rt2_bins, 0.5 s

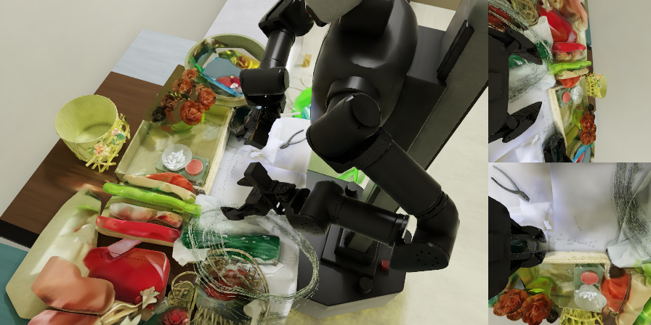R 310 -21 100, 41 4 -91, 91 8 41, 18. L 263 233 173, 80 -11 -59, -15 -99 -1, 92. Camera 14 756 1264, 19 -50 -84, -94 -35 0

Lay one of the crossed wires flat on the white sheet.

1 128 128 128 128 128 128 205 128 128 128 128 128 128 0
